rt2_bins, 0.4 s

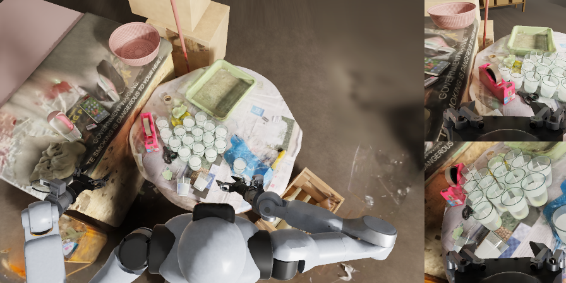R 331 -53 158, 52 55 -65, 36 -84 -41, 89. L 303 455 312, 76 -29 -58, -37 -93 -1, 90. Camera -41 9 1347, 43 0 -91, 4 -100 2

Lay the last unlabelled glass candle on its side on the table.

0 171 104 122 132 94 114 1 128 128 128 128 128 128 0
